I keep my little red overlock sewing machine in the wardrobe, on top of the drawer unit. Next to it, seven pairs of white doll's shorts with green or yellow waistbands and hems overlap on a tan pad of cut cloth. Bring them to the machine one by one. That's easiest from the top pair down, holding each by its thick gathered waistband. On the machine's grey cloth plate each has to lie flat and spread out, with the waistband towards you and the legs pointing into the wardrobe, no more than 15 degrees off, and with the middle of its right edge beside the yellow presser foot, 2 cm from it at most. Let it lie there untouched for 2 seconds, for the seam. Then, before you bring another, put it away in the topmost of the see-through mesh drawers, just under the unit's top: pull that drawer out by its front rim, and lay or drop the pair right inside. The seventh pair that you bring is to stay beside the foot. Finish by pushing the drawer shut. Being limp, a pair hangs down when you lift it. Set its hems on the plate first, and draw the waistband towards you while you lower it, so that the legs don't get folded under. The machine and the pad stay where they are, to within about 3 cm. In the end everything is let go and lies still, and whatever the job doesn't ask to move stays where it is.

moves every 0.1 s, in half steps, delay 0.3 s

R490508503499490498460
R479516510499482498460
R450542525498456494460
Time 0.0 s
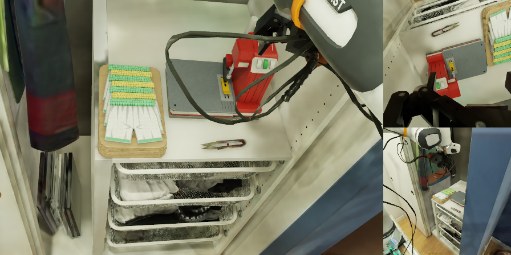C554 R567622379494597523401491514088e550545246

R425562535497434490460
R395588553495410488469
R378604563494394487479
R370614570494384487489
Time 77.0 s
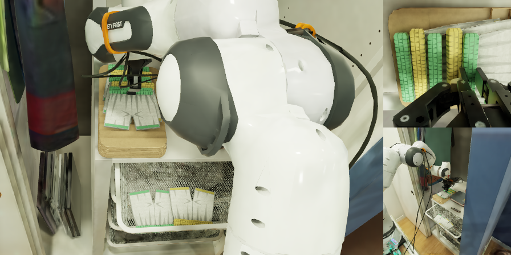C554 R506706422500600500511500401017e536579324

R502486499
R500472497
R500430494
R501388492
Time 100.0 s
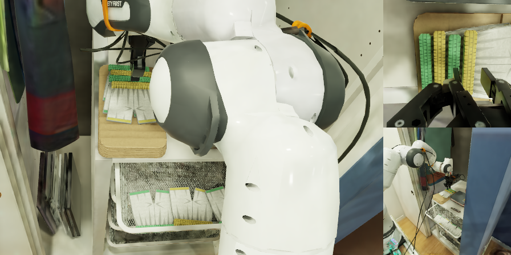C554 R507700428501600498512498401033e535582326

R500524500
R501514502
R501508502
R501504502
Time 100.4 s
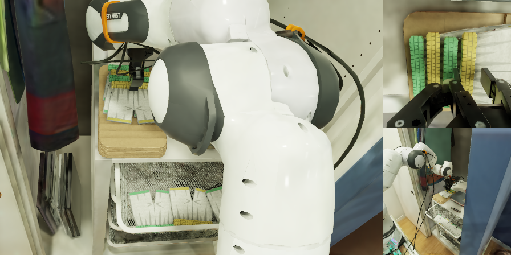C554 R507707427501600498513498401033e534584327

R502504499
R502504499
hold
R502500496
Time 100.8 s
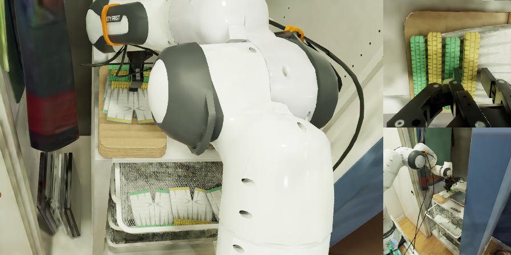C554 R506708427500600499513499401033e534584327

R502500496
R502500496
R502500496
R502500496
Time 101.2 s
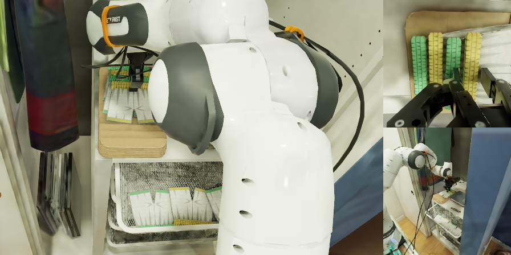C554 R506708427500600500513500401033e534584327

R502500496
R502500496498500501467
R502500496498500501467
R502500496498500501471
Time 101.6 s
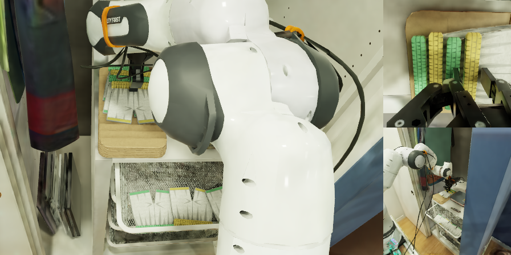C554 R506708427500600500513500401033e535584327

R500502494498500501481
R499502496498500501483
R497502497498500501483
R497502497498502501483
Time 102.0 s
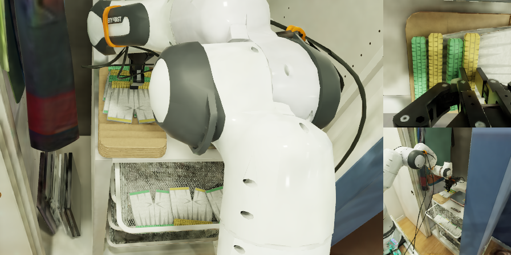C554 R507708427500600500514500401017e535584327

hold
hold
hold
hold
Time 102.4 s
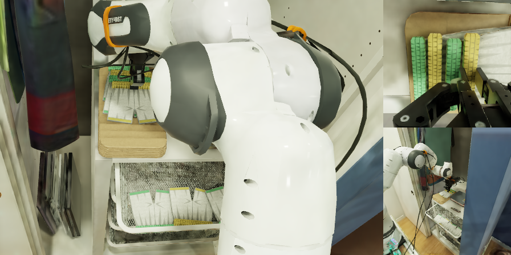C554 R507708427500600500514500401017e535584327

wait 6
R497488497
R499474496
R499436493
R501398492
R501354489
R504322489
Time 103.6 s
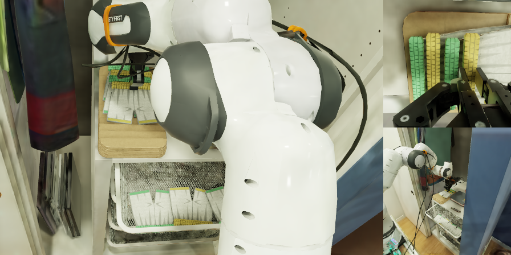C554 R507707426499600499513499401017e535582326

R512324492
R517340496506500498490
R521386503506512498490
R522424510504524499490
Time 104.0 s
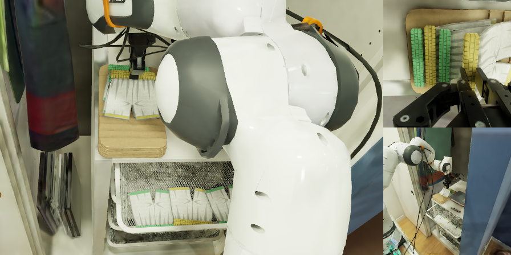C554 R506692424499600497513497401017e536576322

R523454517504554499490
R527468525504580499490
R532472531505602496490
R533468538506614495490
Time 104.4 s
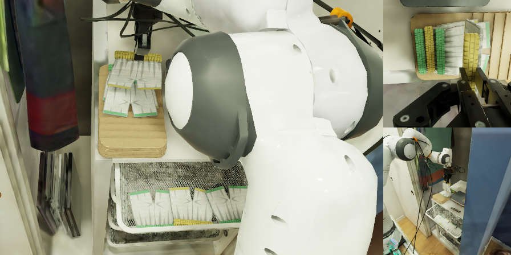C554 R508676423499600497502497400017e537569316

R532466544506620495490
R532466549506622495490
R533468554506624495490
R533472556506624495490
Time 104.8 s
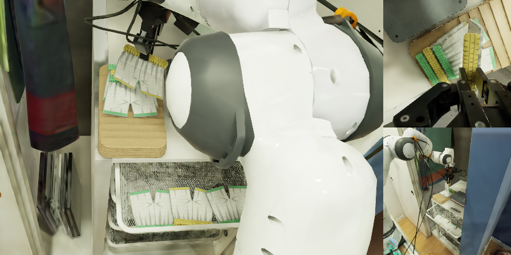C554 R513675424499600497450497413017e537569315

R531476558506620495490
R530480556505616493490
R526482554503602495490
R522484553503590495490
